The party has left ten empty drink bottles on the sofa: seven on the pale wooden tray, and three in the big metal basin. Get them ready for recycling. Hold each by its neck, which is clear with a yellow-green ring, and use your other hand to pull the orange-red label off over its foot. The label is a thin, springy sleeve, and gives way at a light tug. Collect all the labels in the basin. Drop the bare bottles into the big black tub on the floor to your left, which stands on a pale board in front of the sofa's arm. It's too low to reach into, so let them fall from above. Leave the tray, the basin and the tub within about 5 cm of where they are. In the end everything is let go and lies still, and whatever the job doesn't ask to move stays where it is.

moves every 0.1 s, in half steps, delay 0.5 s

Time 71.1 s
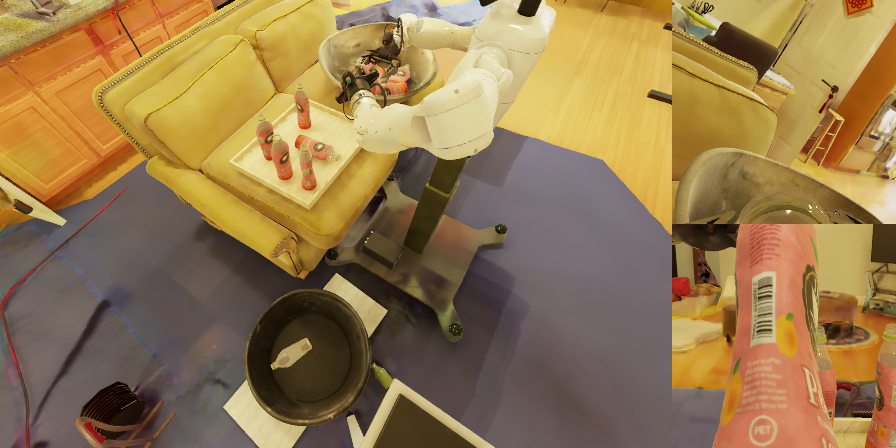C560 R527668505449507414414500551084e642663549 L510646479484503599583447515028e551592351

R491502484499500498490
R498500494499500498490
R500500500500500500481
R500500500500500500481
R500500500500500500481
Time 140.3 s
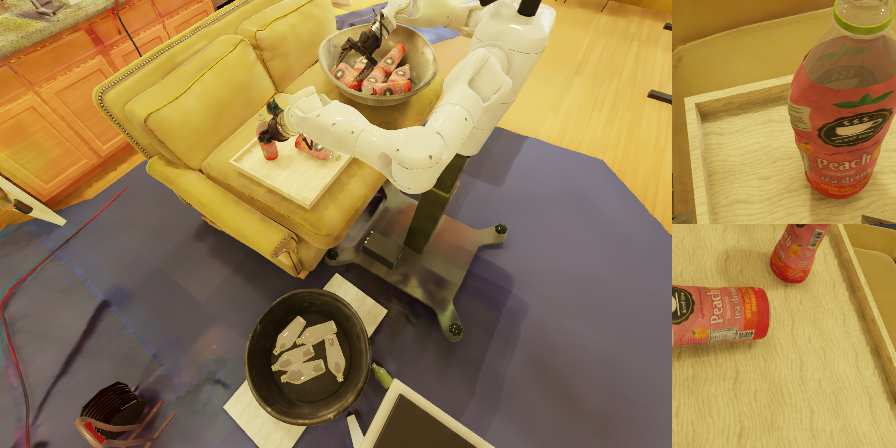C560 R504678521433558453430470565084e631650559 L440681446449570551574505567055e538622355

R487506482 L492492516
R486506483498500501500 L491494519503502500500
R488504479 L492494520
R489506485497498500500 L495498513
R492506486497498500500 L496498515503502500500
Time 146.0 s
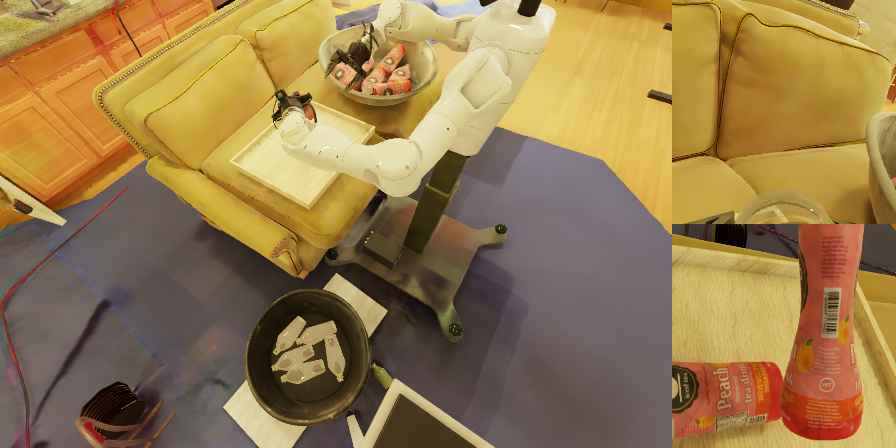C560 R494679508432552449430472565084e622657554 L460670481486518597588457520029e533637363

L522502504511506495490
L518500504509504496490
L514488502511506495490
L514476502514508492490
L506482501509504496490
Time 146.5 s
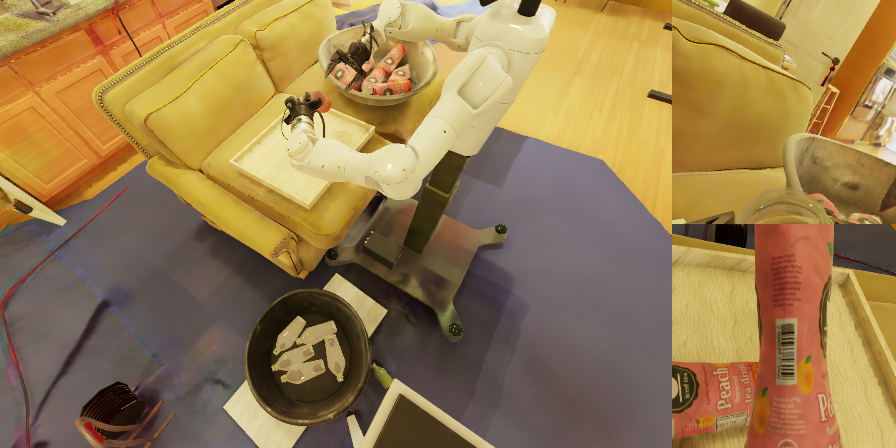C560 R494679508432552449430472565084e622657554 L469671483495504600586449506029e534642365

L500492500
L497496500
L497496500
L498496501
L500496500
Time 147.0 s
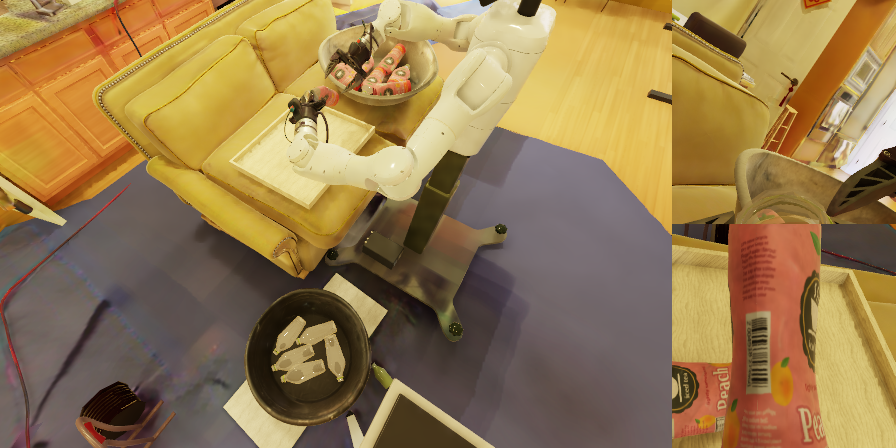C560 R494679508432552449430472565084e622657554 L473669484500495600584445498029e534644366

hold
hold
hold
hold
R485512486
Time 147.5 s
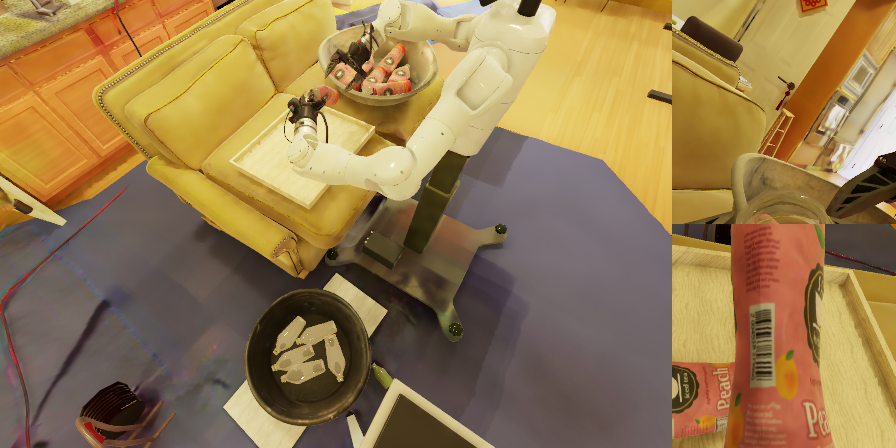C560 R494679508432552449430472565084e621658553 L472668484500494600584445497029e534644367

R472526471498500501500
R464534464
R461536469
R465528476
R473518483499500498500
R485508493499500498490
R494502499500500500490
R500500503500500500481
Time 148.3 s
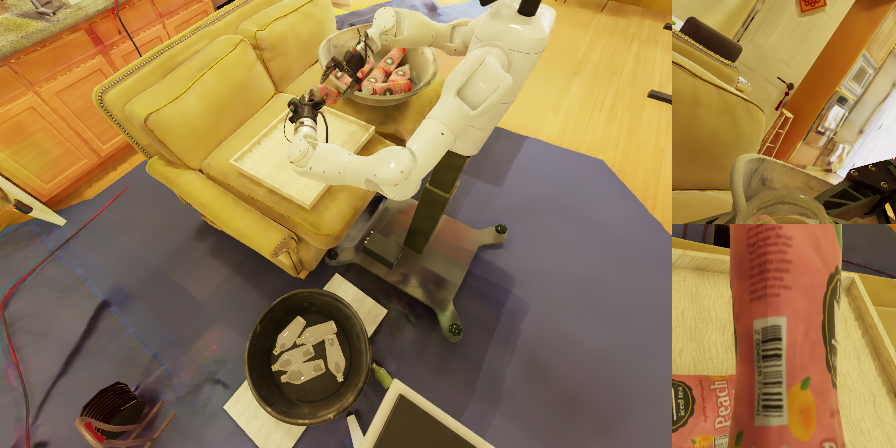C560 R488685502431551448430472565084e616660550 L472668484500494600584445497029e534644367

R500500503500500500481
R500500503500500500481
R500498500500500500481
R500498500500500500481
R500498500500500500481
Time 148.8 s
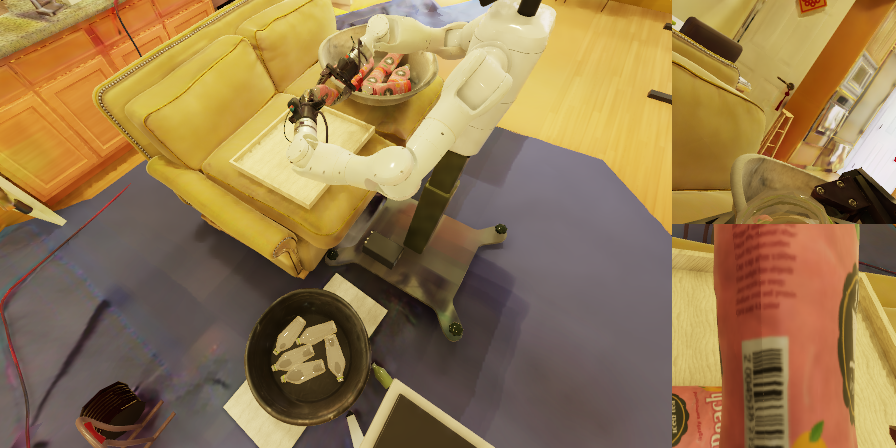C560 R484687500432552448429473566073e612661548 L472668484500494600584445497029e534644367

R502498499500500500481
R502498499500500500490
R502498499500500500490
R501500502500500500490 L490490490
R504502505 L485480479
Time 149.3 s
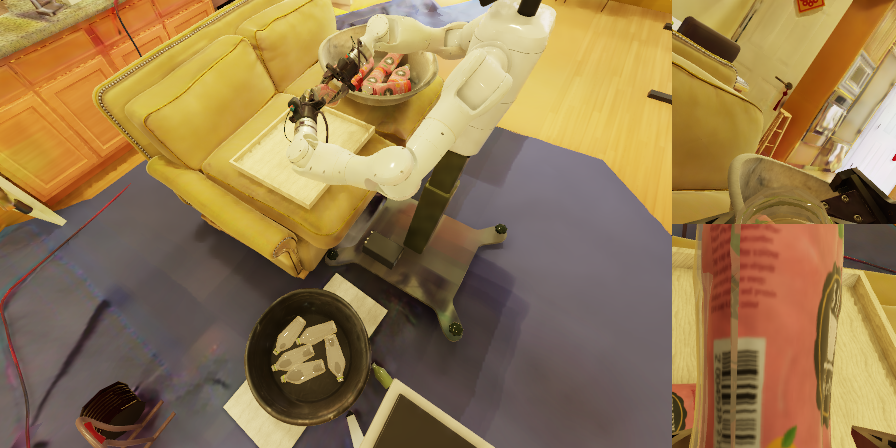C560 R484687500432552448430473566050e612661548 L473668484500494600584445496029e534644367

R507506510 L472462461
R510514520 L462450451
R513526528 L454442447
R512528531502504496481 L457440447
R510522525500502497490 L462444451
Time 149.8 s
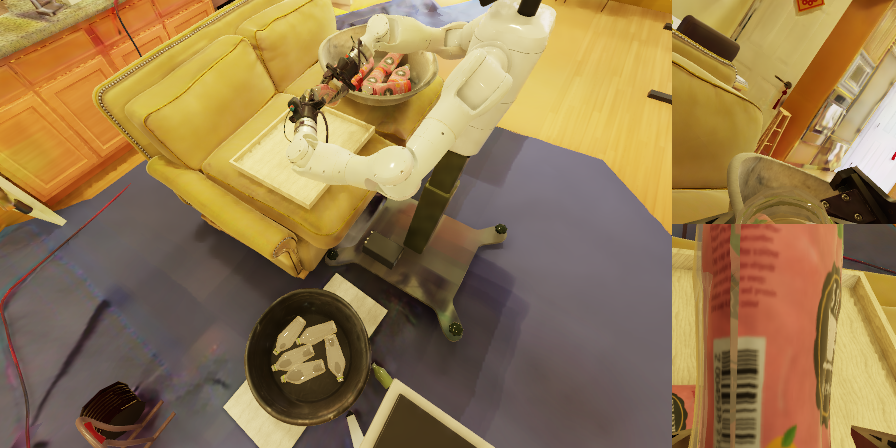C560 R484686499432551448429473565050e613661548 L473667482501495600583445496029e534643366

R510520525500502497481 L463446452
R510522525502504496490 L462446451
R511520522502504496481 L467446450
R508518521500502497481 L467446450
R519516540502502496490 L475466444495498504490
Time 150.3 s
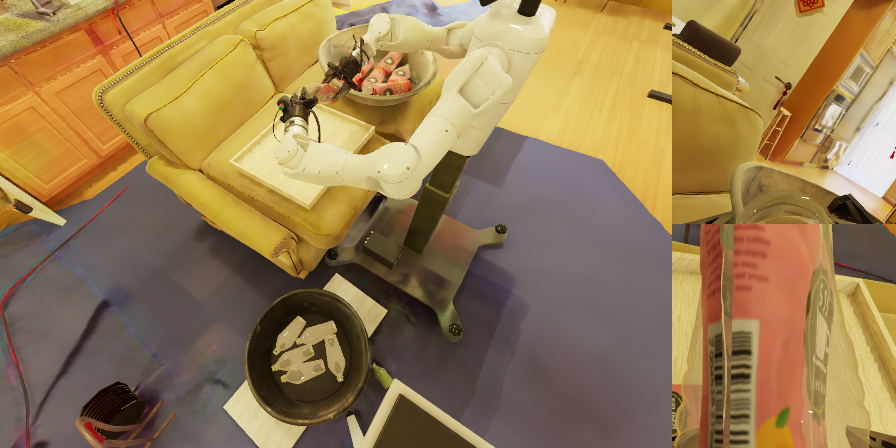C560 R486686501431550447429472565046e614661549 L467658472501495600583444496029e534638364

R531510557504504495481 L487490438487498502490
R534498562508504497481 L498510435480498500490
R535494556509502496482 L505520435476498500490
R535490556509502496486e529488513 L509528437476498500490
R535488559509504496486e531488512 L513530439476498500490
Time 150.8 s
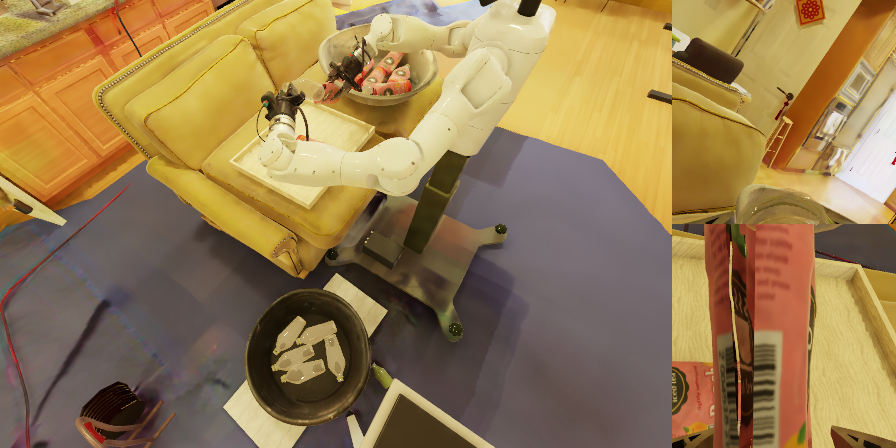C560 R489690507432552448429473565030e618660551 L458646459500496600584446498029e534633362

R535488559509506496491 L515534442476498500490
R536490560509504496491 L514532441476496500490
R535490559509502496491 L515536442476496500490
R535492559509504496490 L515536442476496500490
R534488557509504496490 L515538442476498500490
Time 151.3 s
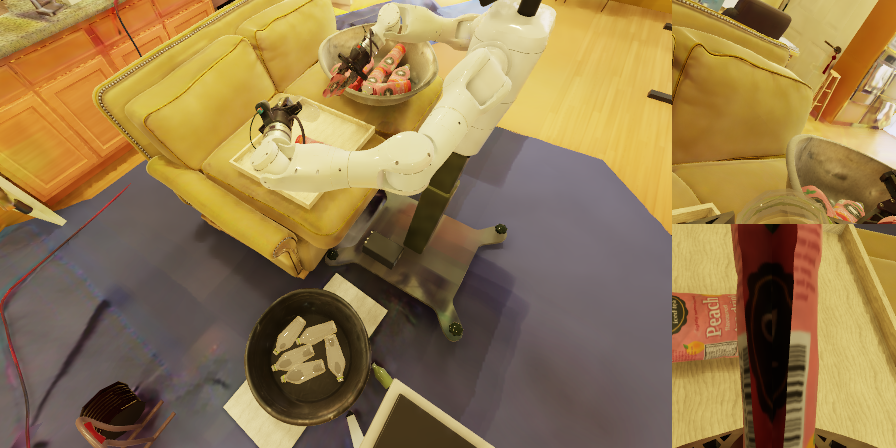C560 R498688521433557453429470564018e626656555 L457650442495516599585448512029e538623356

R536490558509504496490 L514536441476498500490
R535490559508504497490 L515536442477496502490
R535492559508504497490 L515536442477496502490
R535494559508504494490 L518538443478496501490
R536494560508504494490e524486502 L515538442478496501490e516450501
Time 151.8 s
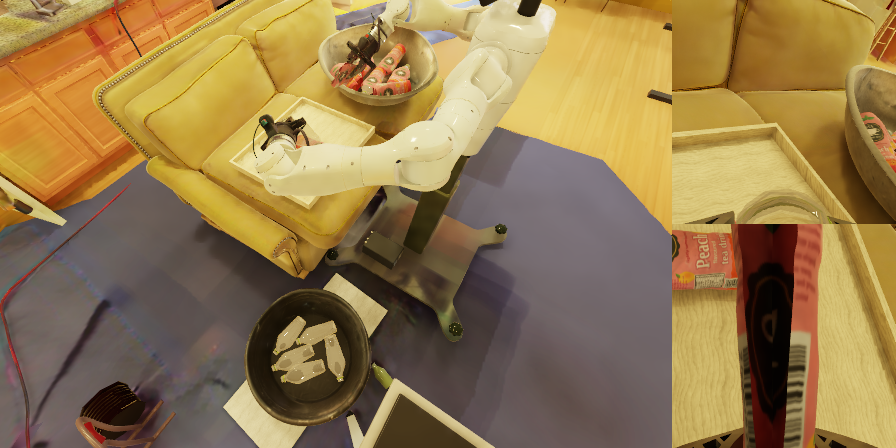C560 R507685535434564459430468563018e634650559 L459658426490537592585454528029e544612351

R534492562508504497490e524488502 L516538440477494502490e517450503
R536496563508506497490 L515540442477496502490
R537498562508506494490 L518538443478496501490
R536498560506504495490 L515536442480494502490
R536496563506504495490 L517538441478494504490
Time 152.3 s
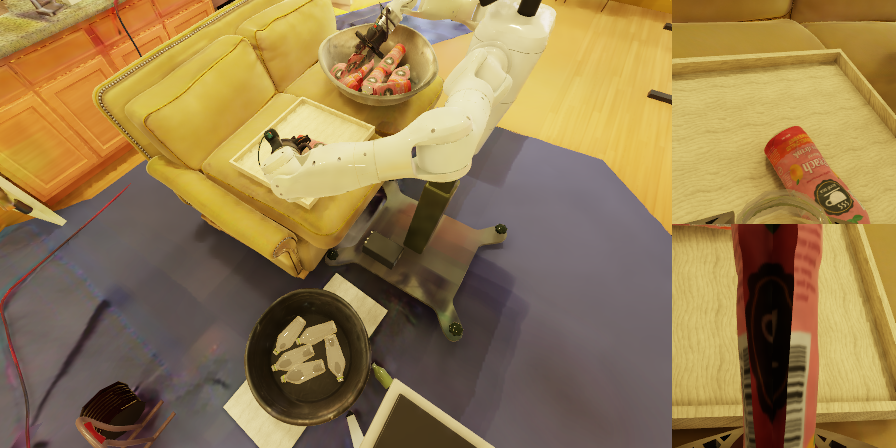C560 R515683547436568465429466562018e640644561 L461665412485553583584463539029e548603349

R538498564506506495490 L518540443480494502490
R537498562508506497490 L518536443480496502490
R537502562506506495490 L517536441480494502490
R537502562506504495490 L518536443480494502490
R537502562506504495490 L521540443480494502490
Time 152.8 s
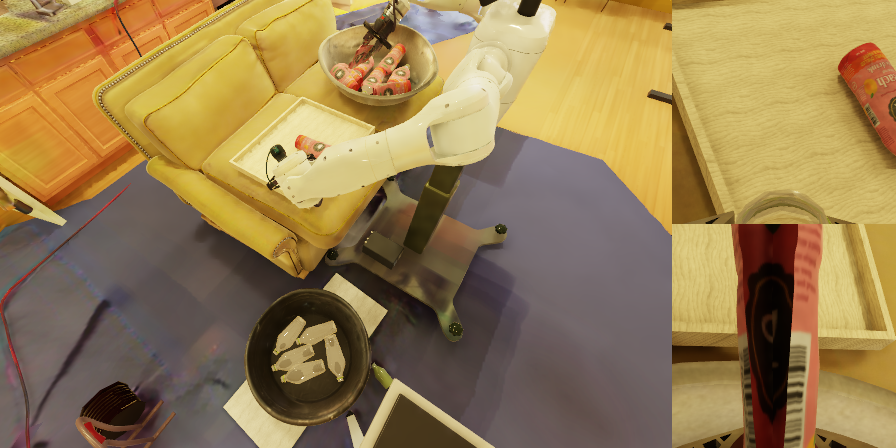C560 R525682562438573471430464561018e647639562 L463675394477569568583477551029e553593350

R537502562506506495490 L518538443481494504490
R537506562506506495490 L518540443481494504490
R538506564506506495490 L518538443481494504490
R538506564506506495490 L520538442481494504490
R538508564506506495490 L520538442481494504490
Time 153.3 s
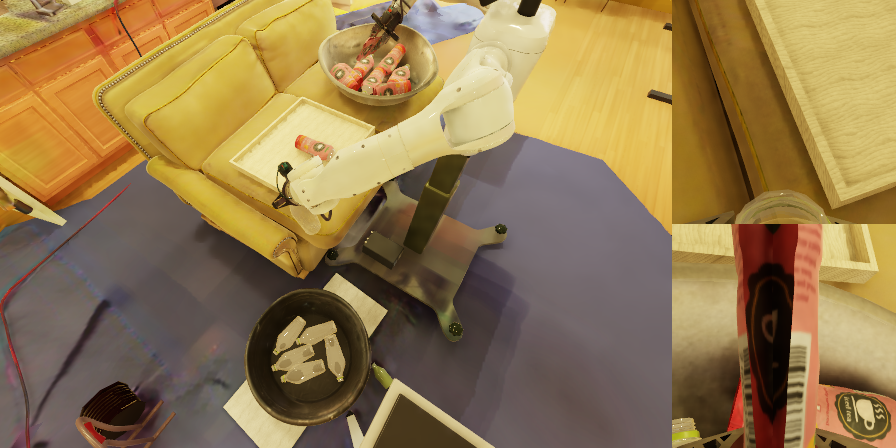C560 R533681575439576477430462561018e651634563 L465682380470579554580490559029e557587350

R537510562506506495490 L521540443481494504490
R539510561506506495490 L521538443481494504490
R539512561505506496490 L520538442481494504490
R541514564505506496490 L518540440482492506490
R542518566506506495490 L520542439482492506490
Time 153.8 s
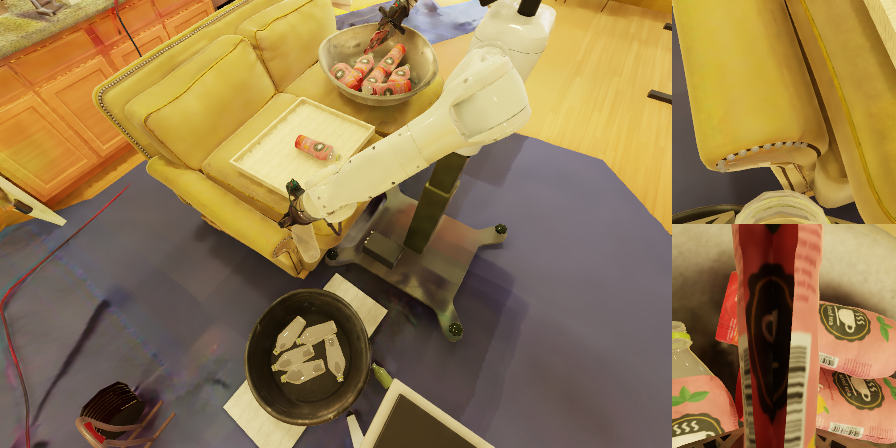C560 R542682589441579483431461561018e655630563 L467690364462585537576506564029e560583351

R539518561505506494490 L522540445484494504490e492496506
R536520558504506495490e493510500 L519538444482494506490e489498505
R533520560505506496490 L521540440482492506490
R534522557505508496490 L522540445484494504490
R533526553503506498490 L521542448484494504490
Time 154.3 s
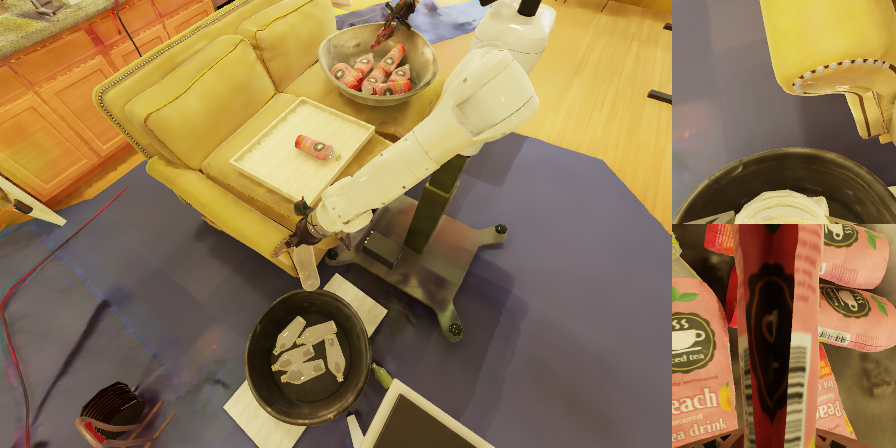C560 R552684605443582490431460561018e656629563 L469700347453587517570525567029e561581352

R533530553505506496490 L519540444484494504490
R522520534503506498490 L518530470491496501490
R514520527 L513524471492496503490
R518528529502504499490 L510522466489496505490
R519532530502506496490 L517528466490496503490
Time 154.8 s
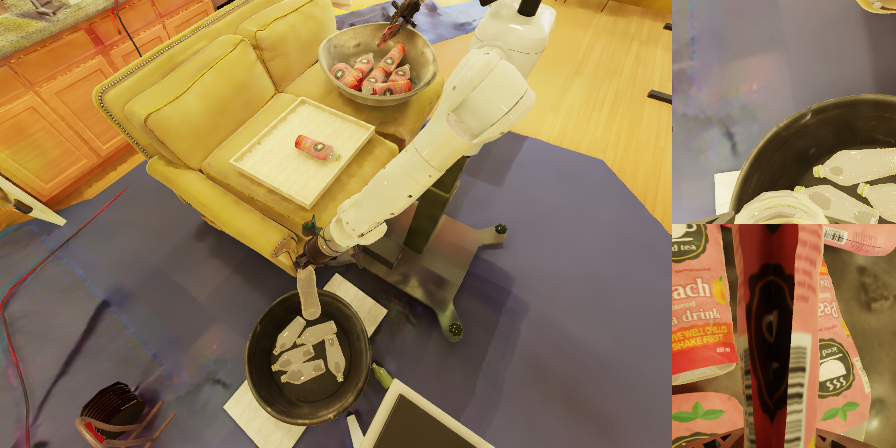C560 R561689618446584495432459561018e654630563 L471707331445584499563542565029e559582352

R510518517 L513518481
R505516511 L510516483496498501490
R505518511 L507516483
R507522510502504499490 L510518483496498501490
R506518508 L508514484
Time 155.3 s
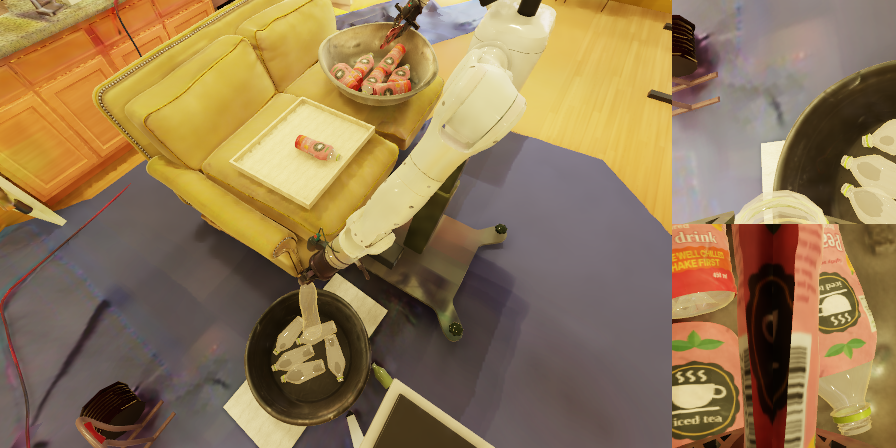C560 R566696626448585499433460562018e653632563 L473712322441580489558551563029e557586351

R507518507 L509514489496500501490
R506516508 L509512489496500501490
R505518506502502499490 L511514487497498500490
R505516506 L509514489497498500490
R505510504 L508510494
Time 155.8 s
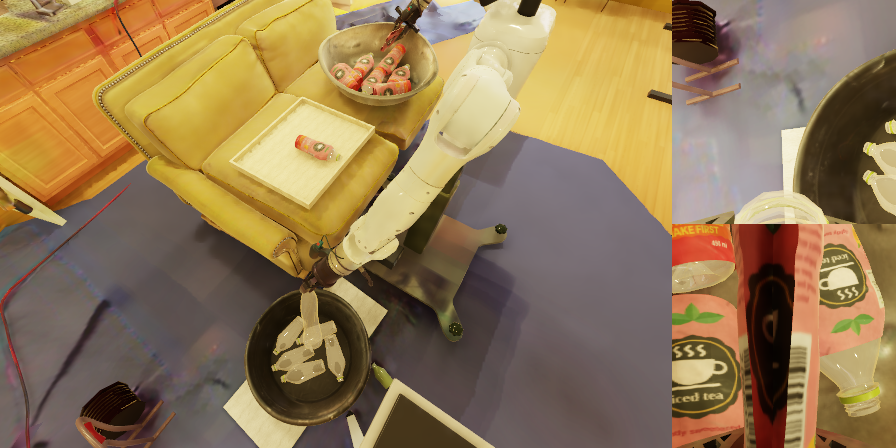C560 R566699628448585500434459563018e652633563 L474715317440578485556555563029e556588350

R502504503 L507506500
R502504503 L506506501
R502504503 L506506501
R502504503 L507506503
L507506503
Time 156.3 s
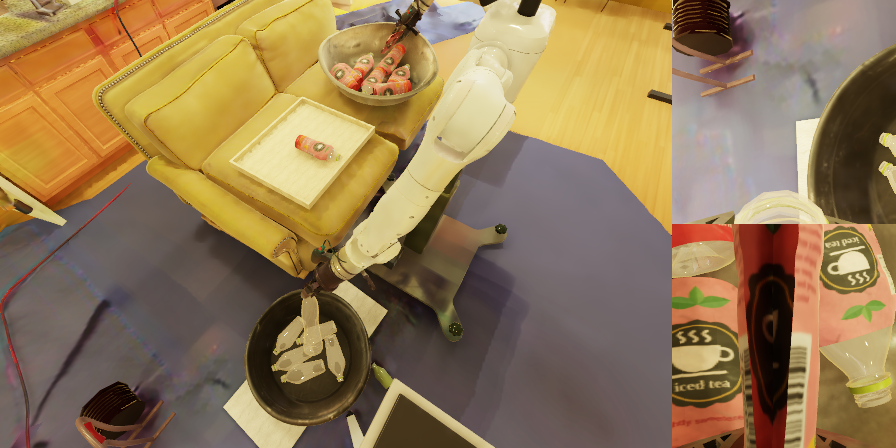C560 R567702629448585501434459563018e652634563 L474716314438577482554558561029e555590350

L505506504
L502504503
hold
hold
hold
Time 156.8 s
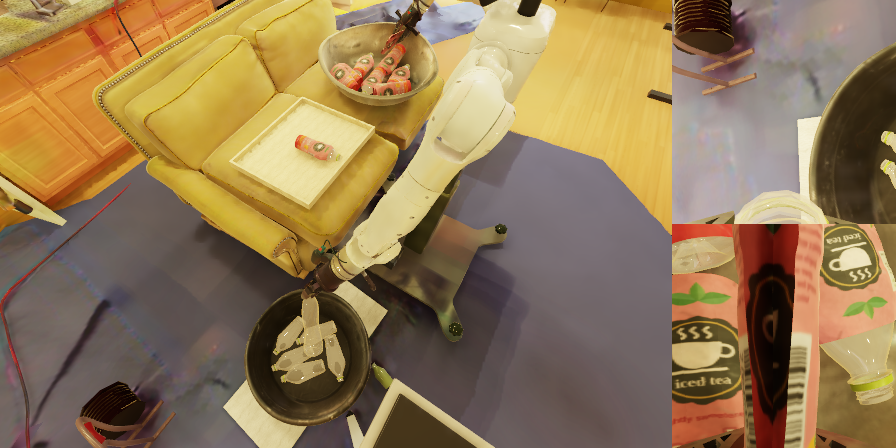C560 R567702629448586501434459563018e652634563 L474716314439577482554558561029e555590350

R500504500499500498540 L501500502499500498527
R500506500499500498540 L500500500499500498527
R500502500500500500540 L498498501500500500519
R500500500500500500537
R510476493501498494524
R517450486501496487510
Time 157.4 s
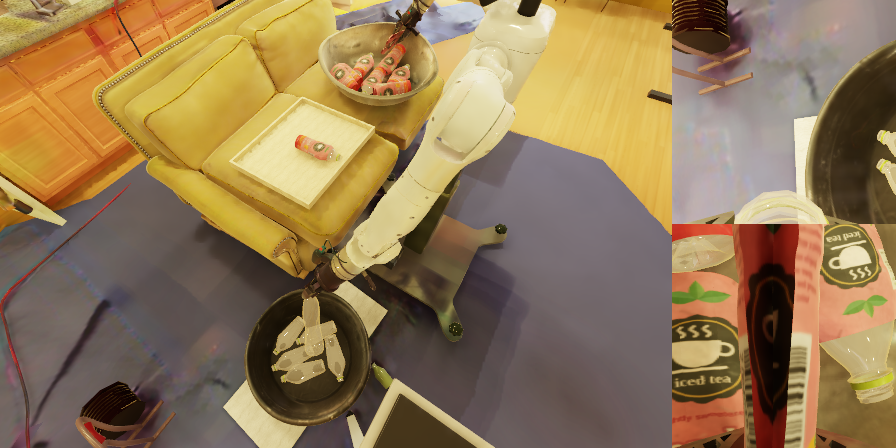C560 R567703629449586502434459563023e652634563 L475717314439577482554557561033e555590350

R514466468501494484500
R507500451499492486500
R508528435497490485500
R506532437497490485500
R504530438496490488500
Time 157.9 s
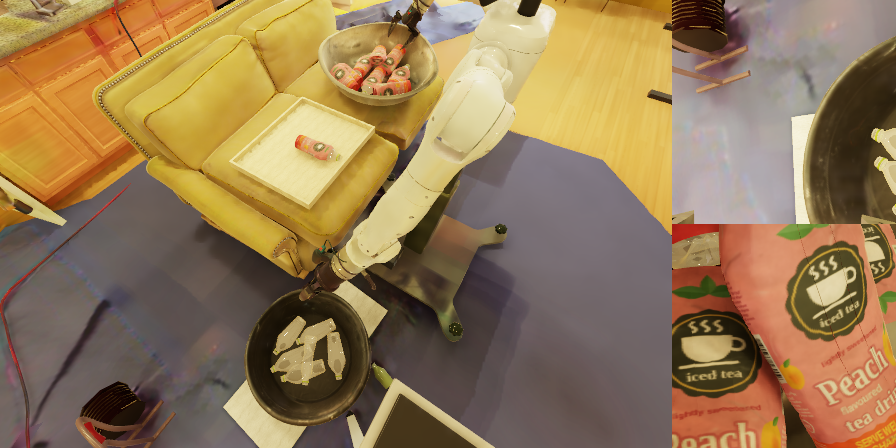C560 R569701628452588501432462563084e652634563 L475717315440578482555557561055e555590350

R506530437495490489500
R507526438491490491500
R505524435490490493500
R505514462495494496500
R504512465495494496500
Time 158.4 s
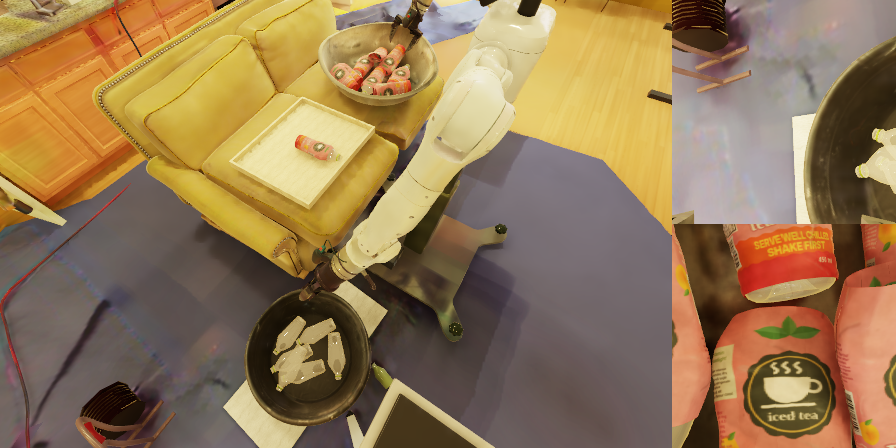C560 R571704614464593496424473558084e655630562 L475717315440578482555557561055e555590350

R503510463493494497500
R502512459493494497500
R504508475496496498500
R502508482496496498500
R500512483494496499500
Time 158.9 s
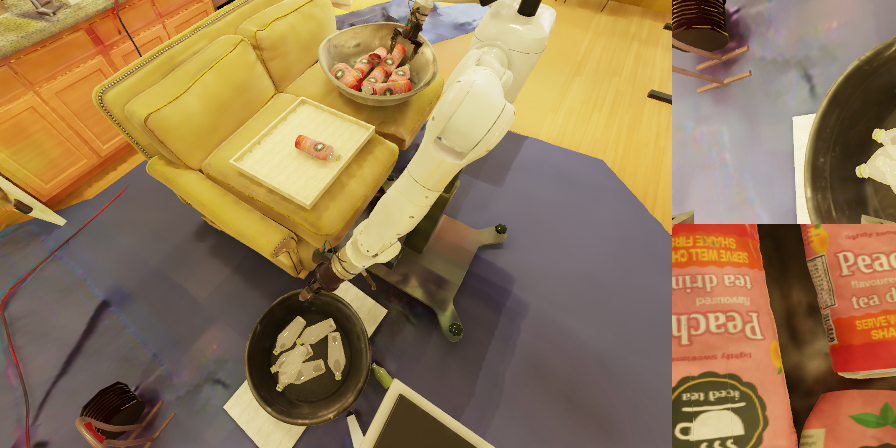C560 R572709602469594489419480555084e657630562 L475717315440578482555557561055e555590350

R497512482496496501500e497496502
R499510486497498500500e497494502
R499508488497496500500
R498508487
R499508488496498498500
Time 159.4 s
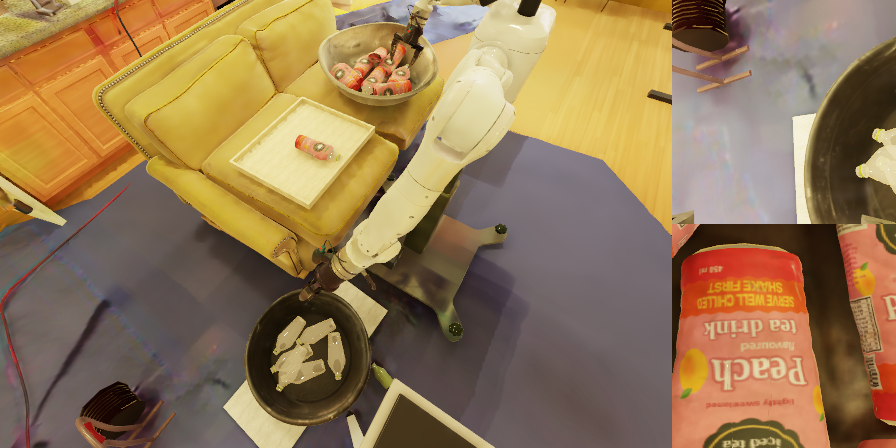C560 R572711596471594484417484553084e657630562 L475717315440578482555557561055e555590350

R500506490
R498502494
hold
hold
hold
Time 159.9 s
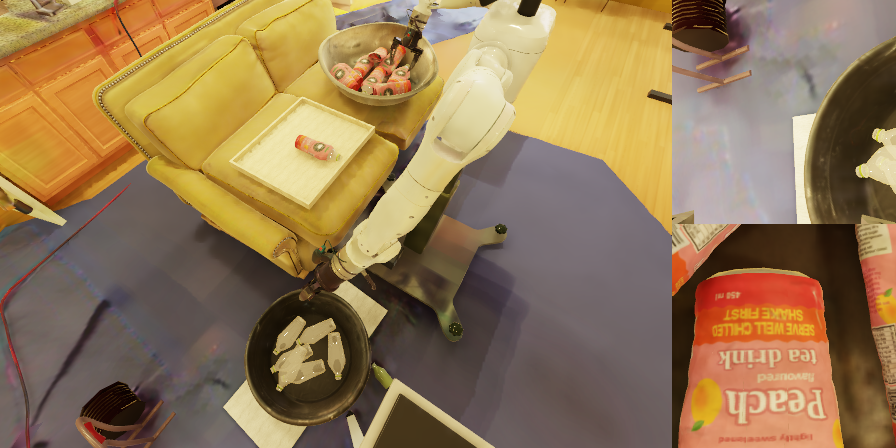C560 R572714592472594480415486551084e657630562 L475717315440578482555557561055e555590350

hold
R503520498 L503498515503504498500
R505542494 L507494530506506495500
R501560487 L509490547510508493500
R491562487 L512488561511510492500
R489548488 L513486567511512492500
R491536491 L515486566511512492500
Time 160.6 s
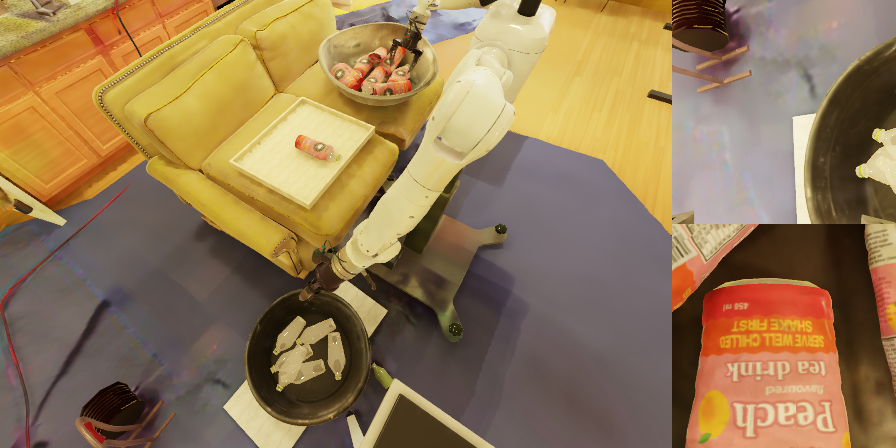C560 R571715591472594480415486551084e656632562 L475717315440578482555557561055e555589350

R495518496498498501490 L514486564511512492500
R498508497498498501490 L512486565513512491500
R500478500498502501481 L513486567513512491500
R498454497498504501481 L512486565513510493500
R494434495494512502481 L510488559511510495500
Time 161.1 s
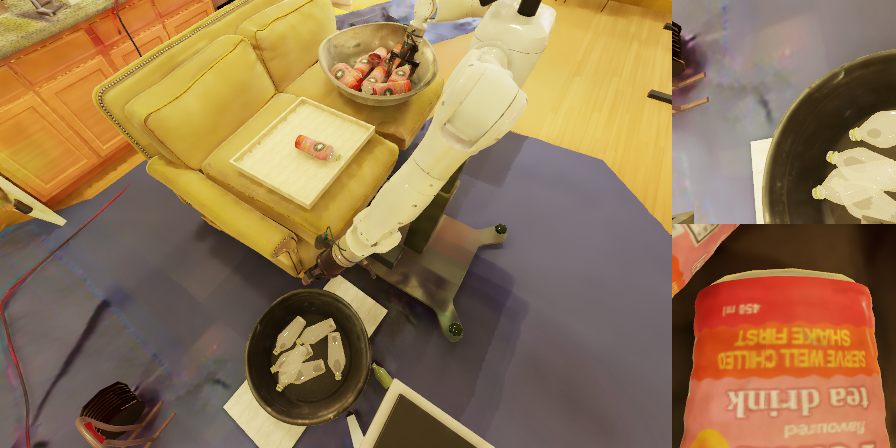C560 R570728589472594480415486551084e654636561 L478713329444583494564547561055e558583352

R488428487488518504481 L510488555511508495500
R487434489489518505481 L507488544509508496500
R486436483486520505481 L508488546508508494500
R482436476484524504490 L509488553510508493500
R486452481488518504490 L506490543508506497500
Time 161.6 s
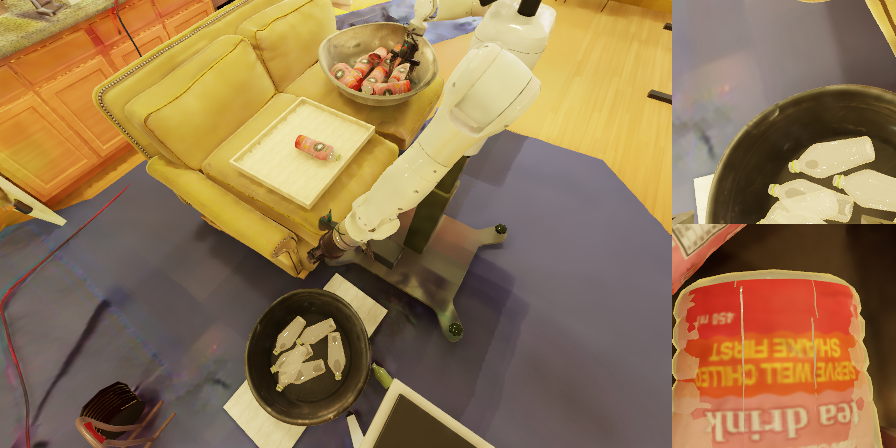C560 R570724588471593478417487554066e655635561 L481710342450586506572537559055e560579354

R484456477489518505490 L508490541508508497500e497488510
R477450468485524506490 L512488551511508495500e497488510
R482458476488516504490 L509490540508506494500
R482464471488518504490 L509490540506506495500
R472456461484526504490 L511488549508508494500
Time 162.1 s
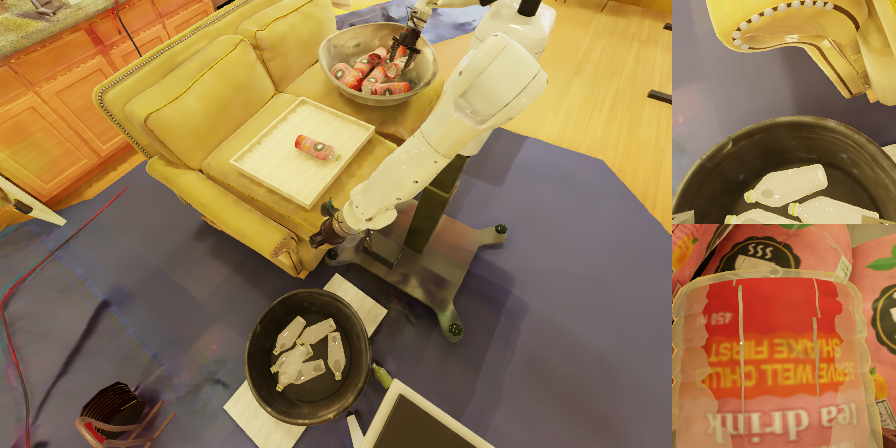C560 R566707583463589473429492570063e659627562 L484707354455588516577529557055e562576355

R481466470488516504490 L509492540509508496500
R478470466488516504490 L508490541509508496500
R471464459484524504490 L510488552511508495500
R481476467490514503490 L506490540508506497500
R482482468490514503490 L508490539508506497500
